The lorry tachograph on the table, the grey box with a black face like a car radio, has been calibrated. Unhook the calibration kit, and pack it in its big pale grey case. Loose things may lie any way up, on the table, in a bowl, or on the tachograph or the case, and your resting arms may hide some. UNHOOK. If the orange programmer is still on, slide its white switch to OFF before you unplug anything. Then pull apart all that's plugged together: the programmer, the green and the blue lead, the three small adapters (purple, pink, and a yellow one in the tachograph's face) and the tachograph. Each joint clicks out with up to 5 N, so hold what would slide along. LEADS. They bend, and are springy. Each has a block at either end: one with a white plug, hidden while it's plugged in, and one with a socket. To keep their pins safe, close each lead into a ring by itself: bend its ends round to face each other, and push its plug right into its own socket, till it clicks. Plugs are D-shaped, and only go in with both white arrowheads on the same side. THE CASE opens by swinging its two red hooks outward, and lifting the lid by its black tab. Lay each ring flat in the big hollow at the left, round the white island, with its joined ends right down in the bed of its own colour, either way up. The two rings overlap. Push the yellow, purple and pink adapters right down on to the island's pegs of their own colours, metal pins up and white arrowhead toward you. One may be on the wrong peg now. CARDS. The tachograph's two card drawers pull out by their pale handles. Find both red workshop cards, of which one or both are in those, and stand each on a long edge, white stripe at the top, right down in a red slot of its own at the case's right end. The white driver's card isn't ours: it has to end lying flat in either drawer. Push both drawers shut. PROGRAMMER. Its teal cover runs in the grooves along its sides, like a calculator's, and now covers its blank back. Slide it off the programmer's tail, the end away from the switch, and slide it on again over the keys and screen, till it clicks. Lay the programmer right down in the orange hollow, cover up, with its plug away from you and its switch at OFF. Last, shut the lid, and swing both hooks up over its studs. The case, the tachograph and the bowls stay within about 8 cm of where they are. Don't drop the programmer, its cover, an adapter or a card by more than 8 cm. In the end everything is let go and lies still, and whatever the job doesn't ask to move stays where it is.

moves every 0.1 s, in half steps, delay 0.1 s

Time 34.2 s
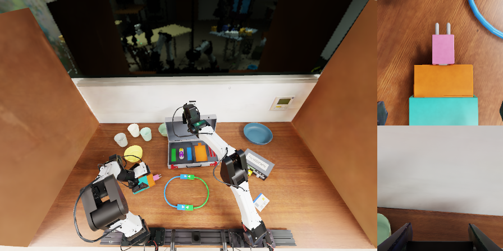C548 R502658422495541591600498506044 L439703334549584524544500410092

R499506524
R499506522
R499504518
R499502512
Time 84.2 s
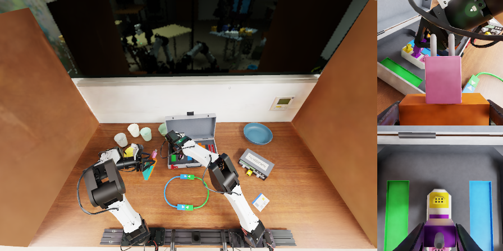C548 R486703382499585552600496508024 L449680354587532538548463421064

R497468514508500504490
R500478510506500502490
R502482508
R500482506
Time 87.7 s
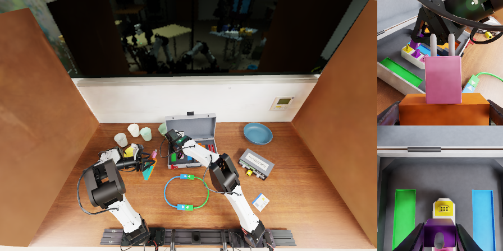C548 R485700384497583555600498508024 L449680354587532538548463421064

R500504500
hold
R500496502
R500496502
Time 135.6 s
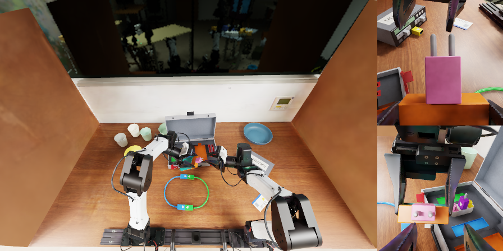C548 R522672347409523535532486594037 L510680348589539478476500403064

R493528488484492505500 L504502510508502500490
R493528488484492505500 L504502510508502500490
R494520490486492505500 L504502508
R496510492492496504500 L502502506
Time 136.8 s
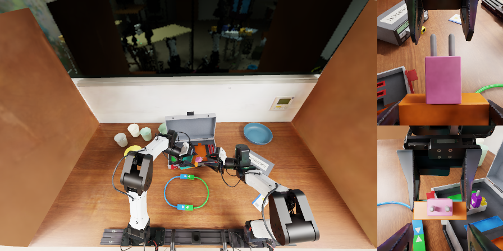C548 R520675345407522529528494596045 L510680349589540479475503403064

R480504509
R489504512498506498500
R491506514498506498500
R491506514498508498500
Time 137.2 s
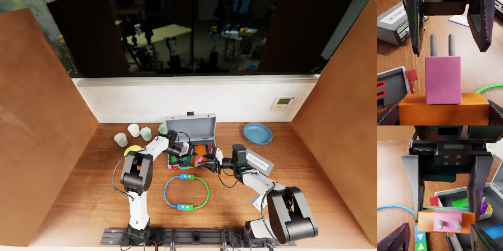C548 R516675345406522527526493596048 L510680349589540479475503403064

R489506514498506496500
R489506514498506496500
R489506516500506498500
R489502518502506498500
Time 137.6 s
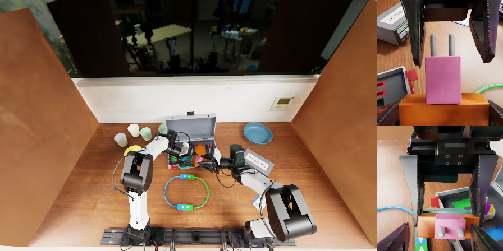C548 R514676345406522527526494596048 L510680349589540479475503403064

R495502516500508498500
R499500514500508498500
R501498512500506498500
R502500510500506498500
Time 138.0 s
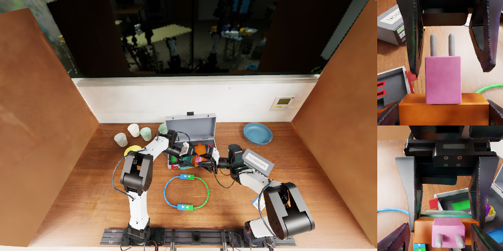C548 R512676346406522527527494596048 L510680349589540479475503403064

R504500510502506498500
R504500510502506496500
R504500508
R502498506
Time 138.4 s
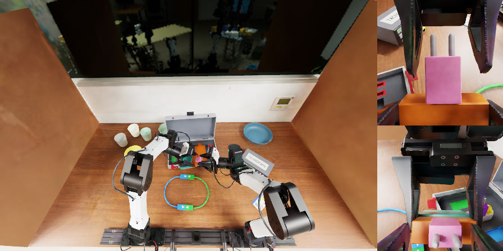C548 R512676346407523529528494596048 L510680349589540479475503403064

R500496504
R500494502
R500494502
R500492502
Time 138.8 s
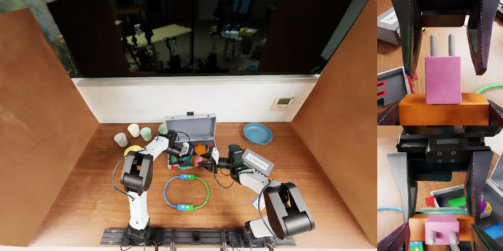C548 R513677347408524530530495595048 L510680349589540479475503403064

R498492502
R498492502
R500492502
R500492502
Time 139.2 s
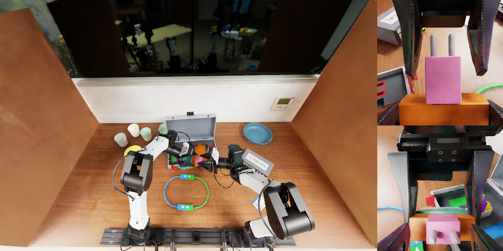C548 R513677347408524530529494595048 L510680349589540479475503403064

R500492502
R500494502
R500496500
hold
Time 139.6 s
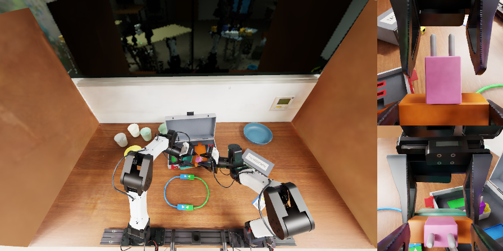C548 R513677347408524530529493595048 L510680349589540479475503403064

hold
hold
R500498498500498502460
R500498498500498502460
R500498498500498502475
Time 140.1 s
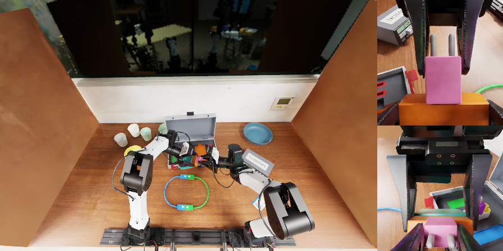C548 R513676347408524530529493595025 L510680349589540479475503403064

R500500498500498500478
R500500498500498500478
R500498498500498502477
R502490500502498502490 L496506500498498504490
R504482502506498502490 L494512502498498506490
R502482500506498502490 L494512502498498506490
R502476500506498504490 L490516504498498508490
R504472498508498504490 L488522503498496510490
R506468498508498504490 L486524505498496510490
R510466496508498504490 L482528503498498510490
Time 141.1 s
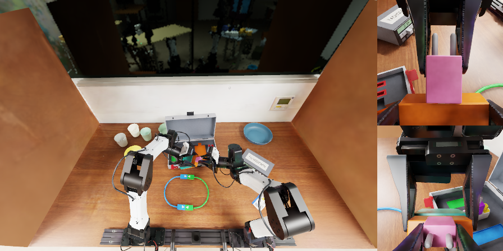C548 R513676347408524530529493595024 L510680349589540479475503403064

R512464495508496502490 L480534503497498512490
R514464495508496502490 L476538507497498512490
R508468496508496504490 L476534507497498512490
R504472498510496504490 L480528505500498510490
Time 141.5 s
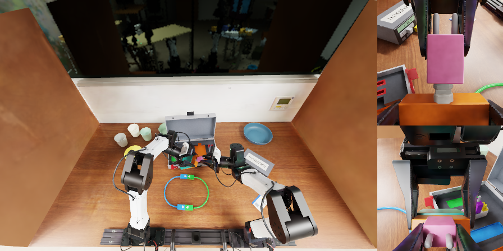C548 R514674347407523530529493595024 L510682350589540478475502403064

R506486502 L484516503502498508490
R506492504 L486510503502498506490
R506492506 L486508503
R506492506 L486508503
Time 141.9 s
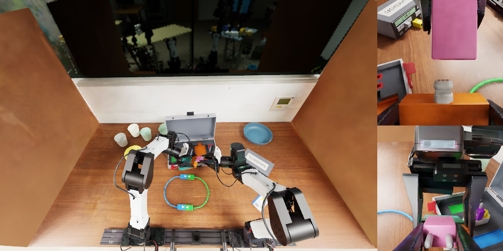C548 R514672346406521528527492596024 L509684350588542478475501403064

R506492506 L488508501
R504494504 L492504500
R502496504 L496502498
L498502496
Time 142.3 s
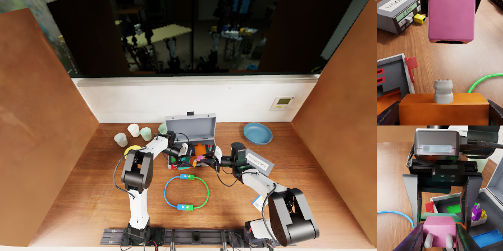C548 R515671346407521529528491596024 L508685351587544479476502403064

hold
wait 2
R485510517488518491490 L468490489496478504490
R468520533475536485490 L439480481490454510490
R458528546465552480490 L415466470479436517490
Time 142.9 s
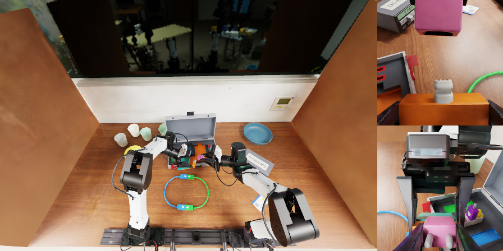C548 R514671348408523532531491595024 L505685350588544484481504402064

R456536552459562478490 L409458468471426519490
R461540560457568476490 L413464468469424517490
R465546564455572476490 L413478468467422517490
R469554567455574474490 L411488472467420517490
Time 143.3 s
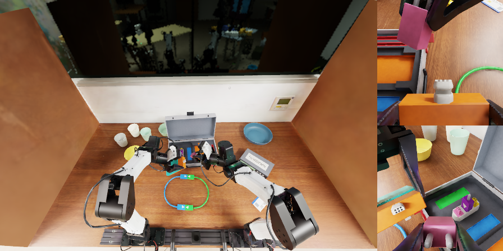C548 R505673353421539547551501586024 L491678345585551513516499401064

R471562565453574474490 L409494474469418517490
R473560563457574474490 L405498476471418517490
R471554561461574474490 L403500478473418517490
R471552557461574474490 L401506477473416517490
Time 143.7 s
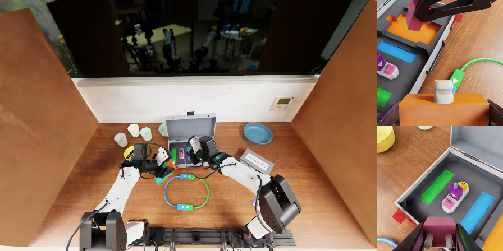C548 R497679362445562556575509565024 L477675341570560538553492416064

R469550555463574474490 L399508477475416517490
R468550553467574476490 L395512477475416517490
R466550552469572477490 L393516477477414519490
R470560545473566479490 L391520475479414519490
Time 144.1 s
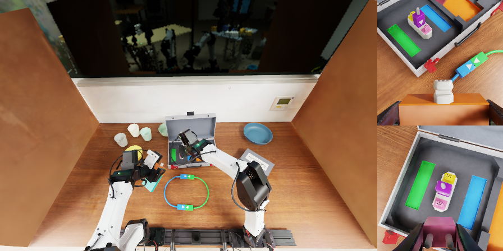C548 R491684370474581553593506536024 L462673337546570554582490444064

R472568539479558483490 L389522473479414519490
R483580523489540487490 L385524473479412519490
R492586510496526492490 L383524473481412521490
R500570498498516492490 L413518480487434517490
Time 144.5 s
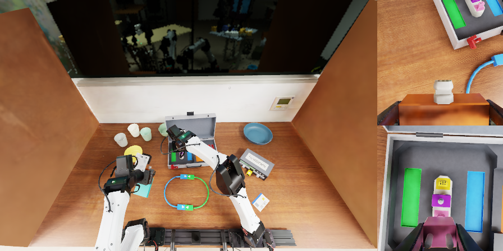C548 R486691377492588548599502513024 L447675333517579559598494480064

R504556490496510490490 L443514487491458512490
R507556482493506488490 L466512492496474508490
R505556482493504488490 L478510495496482506490
R505556482493504488490 L482510495498486506490
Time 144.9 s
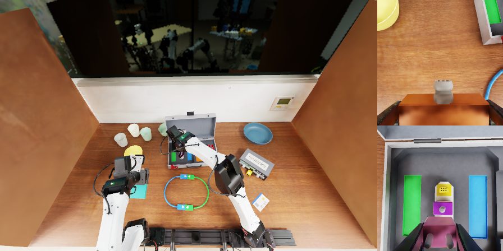C548 R486692378492587549600504509024 L440676331502581558600498498064

R505556482493504488490 L486508495498490506490
R505550484495502488490 L490508498498492504490
R504532490496502492490 L494502500
R504510498
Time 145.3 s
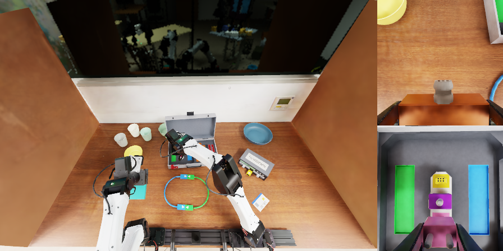C548 R486699376497588547600499508024 L439677331498582557600500503064

R502498502
R502496502
R500496502
hold
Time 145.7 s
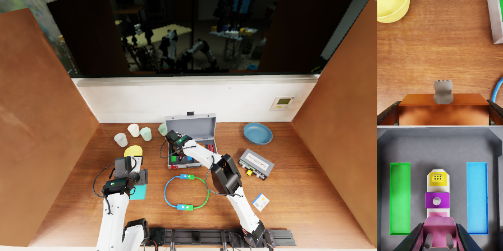C548 R487700376498588547600498507024 L438677331497582557600500505064

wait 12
R498502500
R496508500
R498510498
R496516498
R498522494
R500524492
R502526490
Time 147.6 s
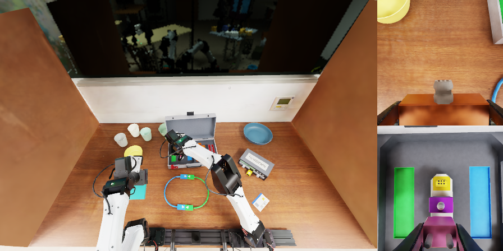C548 R486699377497587548600500507024 L438677331497582557600500505064

R503524488
R502524490
R502524490
R502522490
R502518490
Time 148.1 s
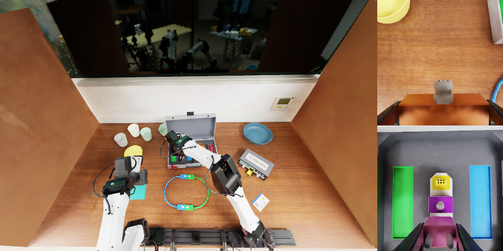C548 R486700376497588548600499507024 L438677331497582557600500505064

R500512494
R500508496
hold
hold
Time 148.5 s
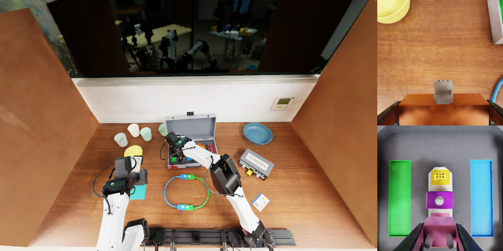C548 R486702375498588547600498507024 L438677331497582557600500505064

hold
hold
R500502500
R500504500
R500506500
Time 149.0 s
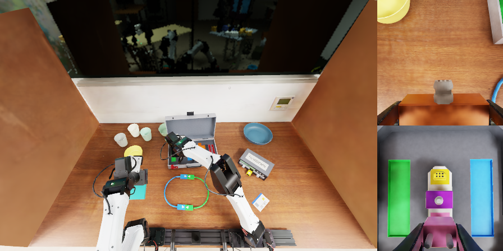C548 R486703375498588547600499507024 L438677331497582557600500505064

R500506500
R500508500
R500510500
R500510500
